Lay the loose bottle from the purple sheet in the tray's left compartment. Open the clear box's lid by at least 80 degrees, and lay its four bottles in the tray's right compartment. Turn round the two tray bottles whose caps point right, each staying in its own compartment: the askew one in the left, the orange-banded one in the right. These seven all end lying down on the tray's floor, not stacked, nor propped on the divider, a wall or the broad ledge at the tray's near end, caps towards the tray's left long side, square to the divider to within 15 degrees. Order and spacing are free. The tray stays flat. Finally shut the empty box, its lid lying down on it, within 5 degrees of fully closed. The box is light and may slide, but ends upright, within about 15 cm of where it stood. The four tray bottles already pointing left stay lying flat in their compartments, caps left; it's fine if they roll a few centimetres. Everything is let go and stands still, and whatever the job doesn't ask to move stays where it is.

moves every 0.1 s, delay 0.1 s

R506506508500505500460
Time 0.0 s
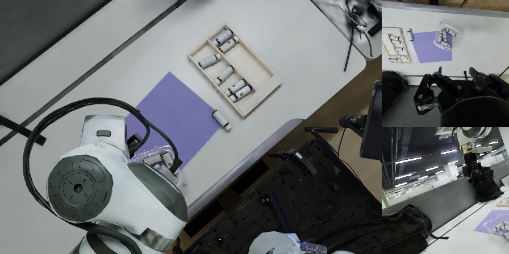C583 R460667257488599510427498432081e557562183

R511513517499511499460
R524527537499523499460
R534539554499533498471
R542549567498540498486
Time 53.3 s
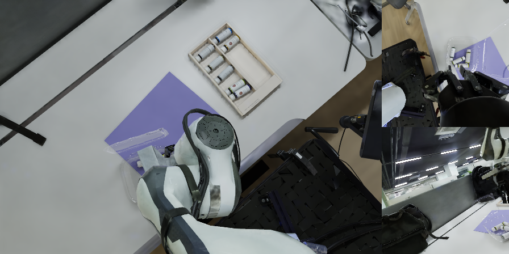C583 R487709241479594472462518591028e547563194

R444532486499504466500e450525574
R426541497495505470500e434540601
R429556503492506478500e430550607
R441569505491506485500
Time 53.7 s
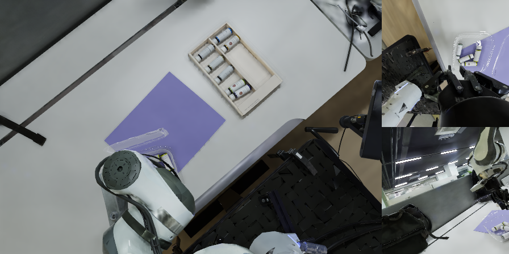C583 R477712234513597479470524592028e540566200

R465568507491505491500
R483558506493504494500
R489536506496503497500
R490519505499503498500
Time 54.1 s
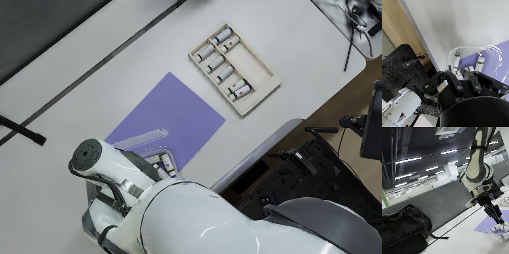C583 R468729234521593471476534591028e526577220

R490508504
R491505503
R493505502
R495506502
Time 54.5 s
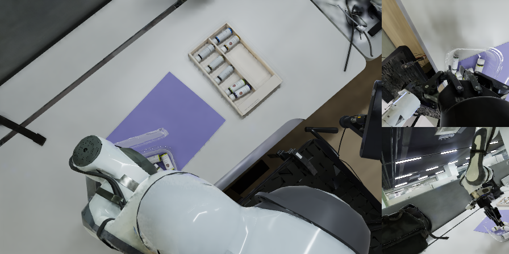C583 R467731235521593470477535591028e524580223

R496506502
R497506501
R497506500
R498505500
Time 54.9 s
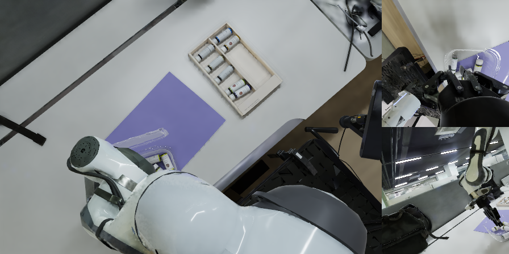C583 R466732236522593471478534592028e523580223

R499503500
hold
hold
R501497499
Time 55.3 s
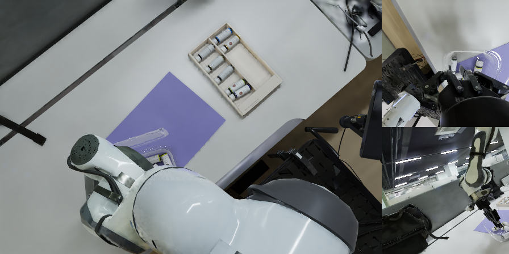C583 R465733236522593470479535591028e522582225

R502497499
R502497499
R501497500
R501497500
R501497500
R501497500
R502502500
R502506499
R503515499501501501500
R504525498500502501500
R504530497
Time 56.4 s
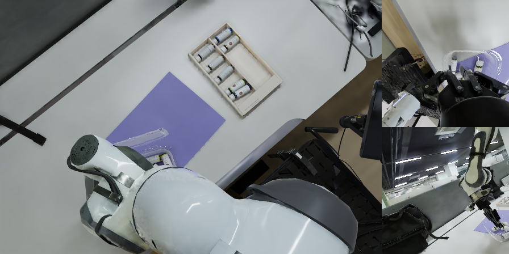C583 R466734236522593470479535591028e522582225

R503533496
R502531495
R501527495
R501524495
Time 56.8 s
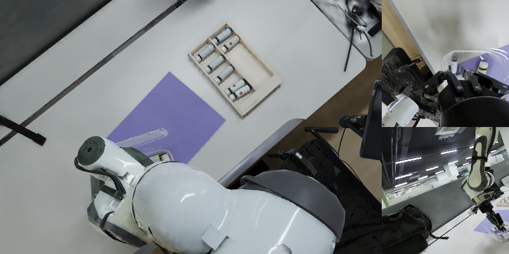C583 R467740235522592469480535591028e520585227

R500521496
R500518497
R500516497
R500514498
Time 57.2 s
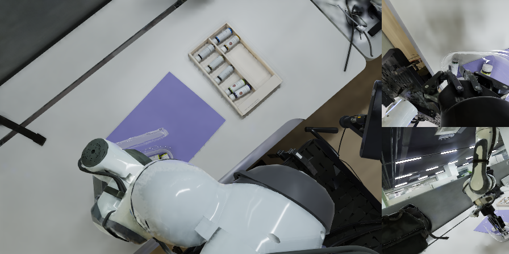C583 R468743234522592469480536591028e519587229

R500512498
R499511499
R499510499
R499510499
R499510499
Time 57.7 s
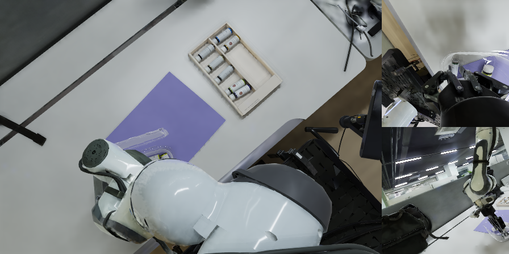C583 R468744234522592469480535591028e518587229

R500509499
R501507499
R501503499
hold
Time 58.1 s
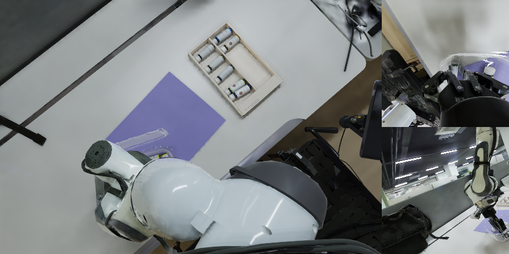C583 R468746233521593469480535592028e518588230

hold
R500500500501501500472
R500500500500501500472
R501500500500500500473
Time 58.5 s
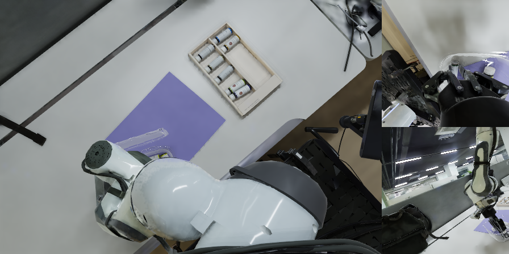C583 R468747233521593469480535592025e518588230

R501500499500500500477
R501500499500500500477
R501500500500500500477
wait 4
R500495501
R499491502
R497478505
R495465507
R495444509500499500490
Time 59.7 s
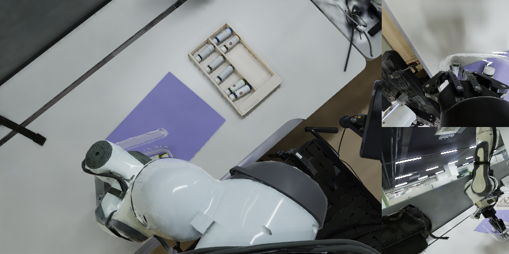C583 R467746234520593470480534592022e518588229

R496426509500498499490
R510424512503485504490
R524428515507473508490
R548448516512457516490
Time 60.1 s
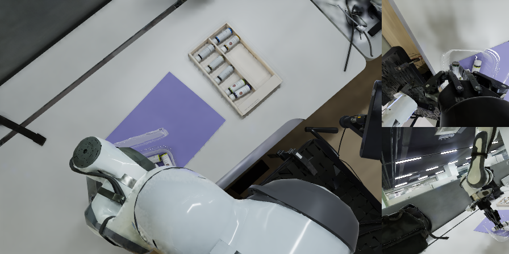C583 R466732238521594475473531591022e524580223

R567466518516446522490
R578481529514438523490
R584488539510433520490
R582492557506429513490
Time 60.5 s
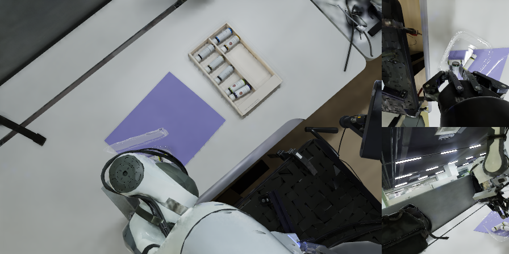C583 R481725244507599493427510568022e536569211

R577494572502424509490
R576497586500417506490e524501522
R581500596499411504490e525506534
R586502604498405502490e528511544
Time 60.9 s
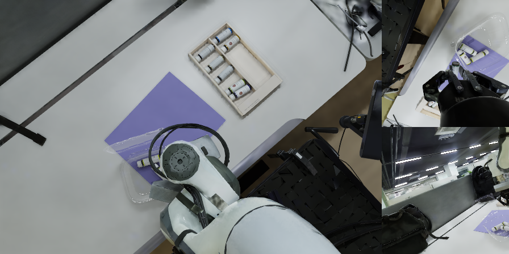C583 R499725256502600498402502521022e543567209

R587505608497401502490e530515552
R573507594497415501490e526516550
R578511598496412499490e529521557
R565511580496428498490e525519550
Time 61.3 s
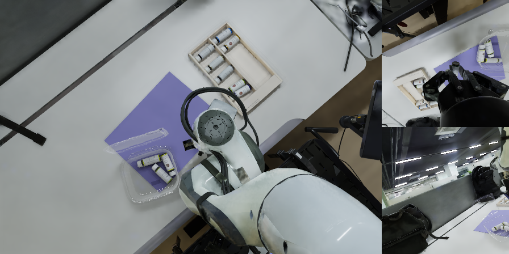C583 R514724274501600500407501463022e548568215

R569512585496424498490e529523552
R569512587496423497490e534526553
R552509569497441498490e528522542
R553509573497439498490e531525541
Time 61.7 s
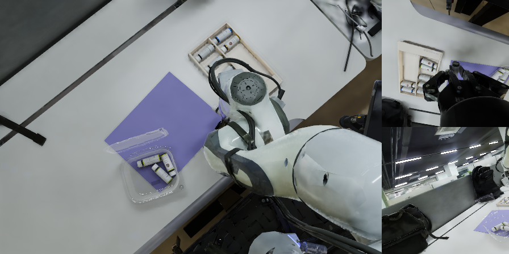C583 R532727293503600500450502413022e555572226

R554509575497437497490
R539506558497452498490
R543506562498450498490
R543509563498447498490
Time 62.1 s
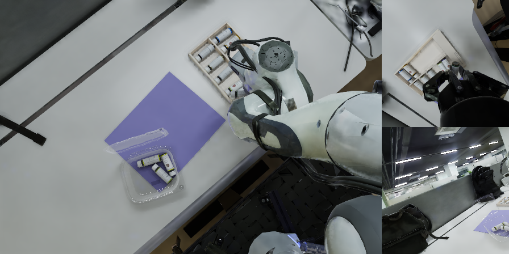C583 R548730311505600502506502400022e564578235

R548511569498442498490
R540515558498455499490
R528518544498469500490
R513514528498483500490
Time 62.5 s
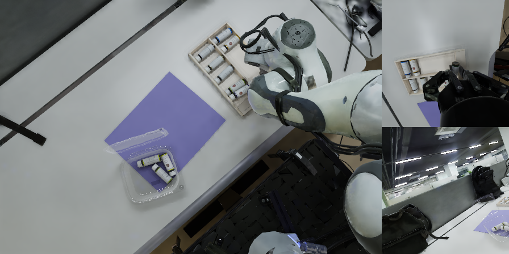C583 R562733326506600505555501416022e572585243

R503506517498491500490
R499498513498495500490
R501493510499497499490
R503492509
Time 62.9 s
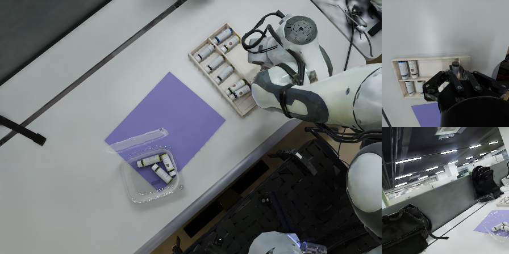C583 R563738330504600505562501422022e575590247

R504492508
R504493507
R503496504
R502498501
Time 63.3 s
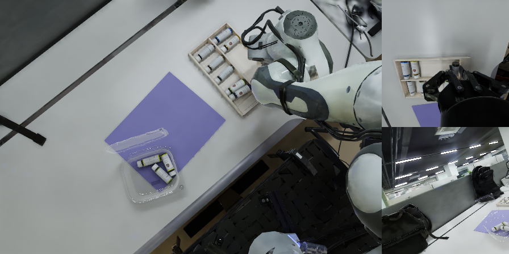C583 R563736332506600505563500423022e575590247

hold
hold
R499502499
R499502499
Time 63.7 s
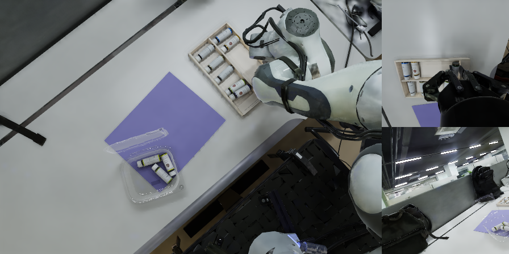C583 R564736332506600504564500423022e576590246

R499502499
R499502499
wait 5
R500502500501500499490
R500505501502500498490
R500512501504500496490
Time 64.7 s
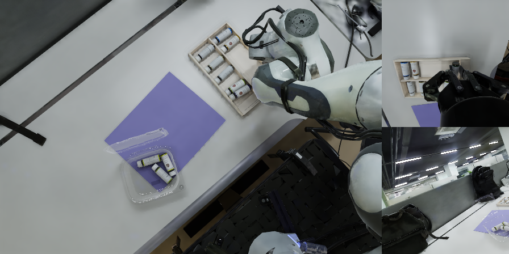C583 R564736332506600504564499423022e576591247

R499518501506501493490
R497518499506502494490
R494515497505502496490
R493509497503502499490
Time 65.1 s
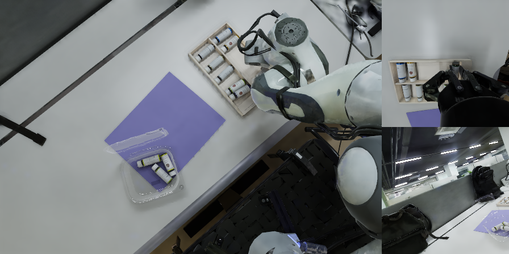C583 R564741331511599508565499424022e573592249

R495504497501503501490
R498504498498503505490
R499507498495503508490
R500509499492503511490
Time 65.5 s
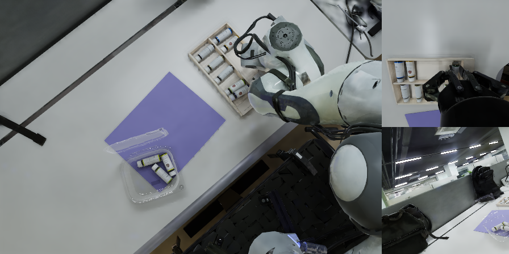C583 R562742331510599508565499424022e573593250

R502511502490502513490
R502511505491501512490
R501510507493501510490
R498508507496502507490
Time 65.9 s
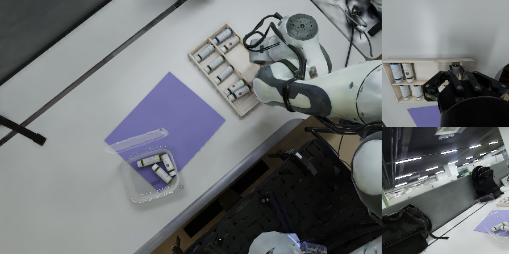C583 R564744330501600499564499424022e580596250

R496505505497502504490
R496502504498501503514
R496500503
R496500502
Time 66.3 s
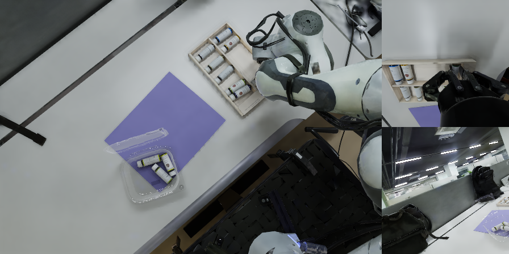C583 R564746331498600497564500423025e583599251

R497500502499502502496
R499502500498501501490
R499502500499501501491
hold
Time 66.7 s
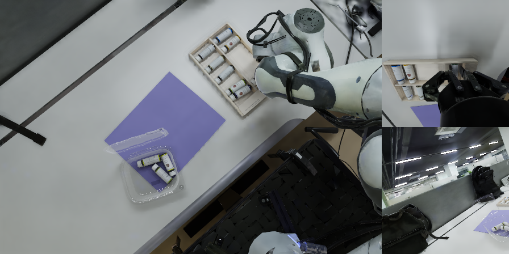C583 R563746331496600497564500423025e583599251

hold
hold
hold
hold
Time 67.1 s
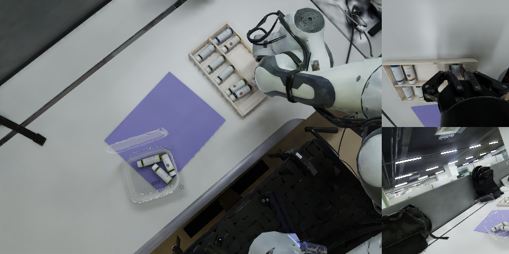C583 R563746331495600496563500423026e583600251

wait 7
R501494499
R501488498
R496471492501502500500
R490455485501504500500
R477441469502511500500
R468433452502517500500
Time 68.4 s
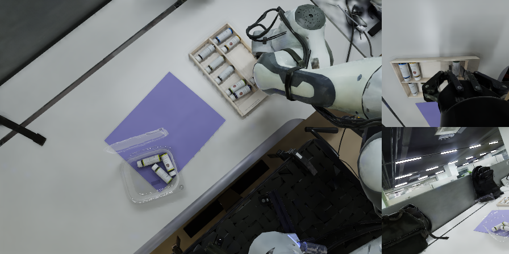C583 R560741333493600498561503421026e582596249

R457443434503523499500
R451456423504527498500
R446473417504530498500
R444484415504532498500
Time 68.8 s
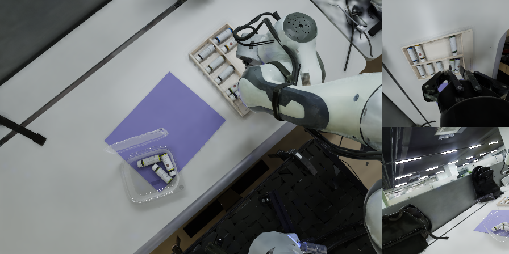C583 R544726319491600502543505410026e574582238

R443489418505533498500
R443489421506533498500
R444488425506533497500
R446486427507533497500
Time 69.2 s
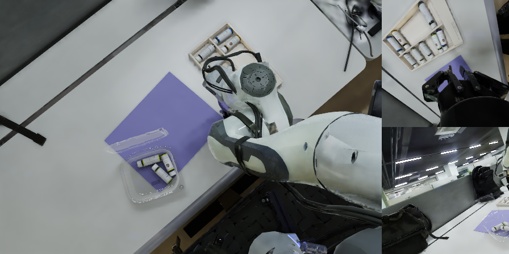C583 R522726296492599506512507401026e560573228

R446485430507533496500
R445484431508533497500
R442485431508533497500
R439486429508534498500e476489456
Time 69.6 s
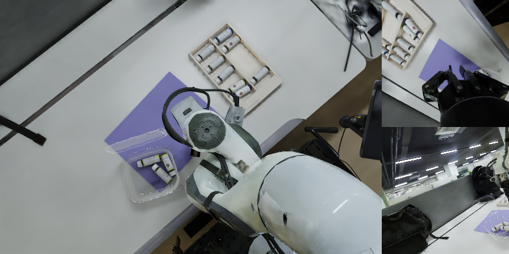C583 R503724276498599511481510402026e547569218

R438487426507535497500e478491459
R436488424507536496500e478494462
R443489433511532492500
R449490446515528488500
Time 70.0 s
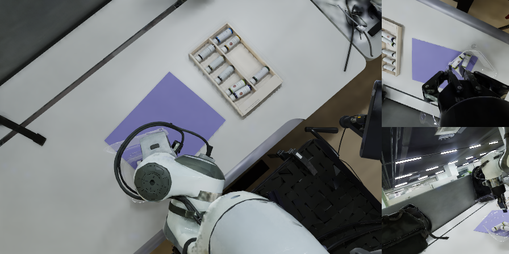C583 R484724254506599513450514414026e538568210

R468506471517519487500
R482523491516511487500
R494537504510506492500
R499545509504503495500
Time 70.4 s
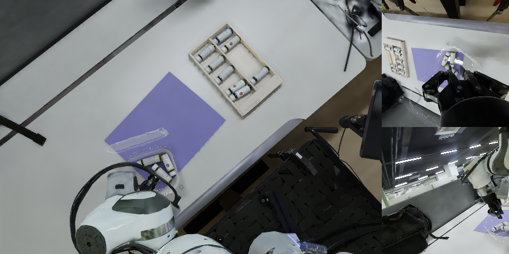C583 R473723241522594526439534429026e530570206

R500536511502502498500
R500522510
R497510507
R496502505503500502500
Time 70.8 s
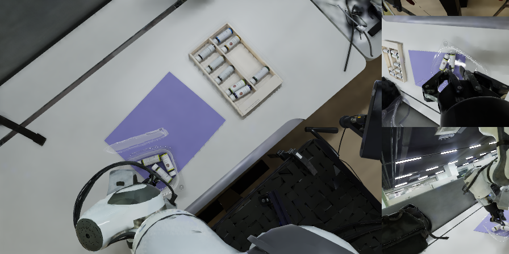C583 R474733242527593525438536430026e523575213

R497499504503500502500
R499499504503500502500
R499500503503500501500
R500500502
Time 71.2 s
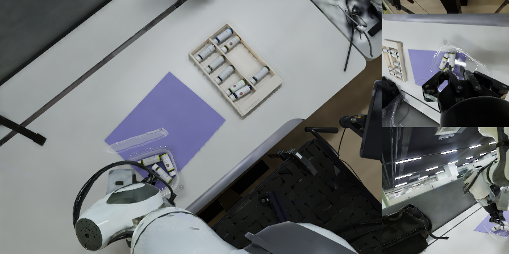C583 R473733243526593527438537431026e522576213

hold
hold
hold
hold
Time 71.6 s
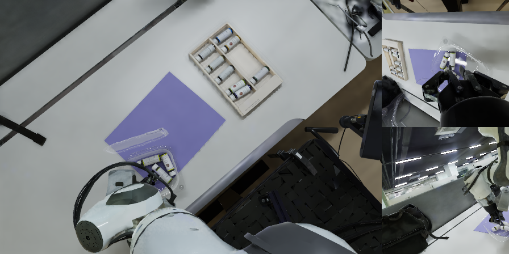C583 R473733243526593528438538431026e522576213

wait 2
R501504500
R502509501
R505518504
R506527505
R507530504
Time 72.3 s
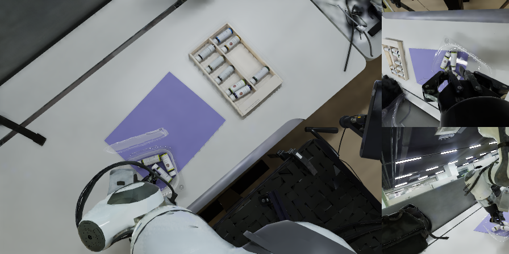C583 R474734245525592529438539432026e521577214

R505529504
R501525504
R498520505
R497517505
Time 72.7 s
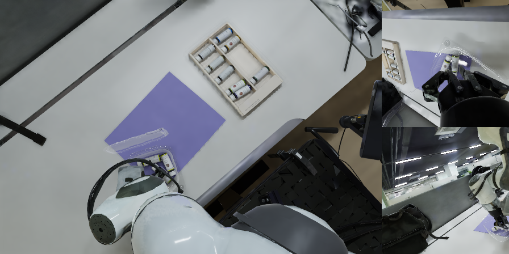C583 R477741246526592528438538431026e518580218

R497516504
R497513504
R497512503
R497509502
